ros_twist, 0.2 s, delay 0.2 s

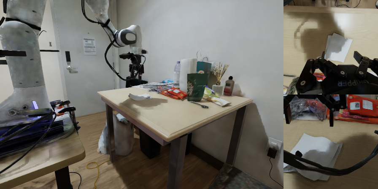R 586 18 149, 0 0 -100, 1 100 0, 88. Camera 52 -770 288, 58 78 -26, 80 -60 0

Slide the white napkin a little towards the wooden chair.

finished: true
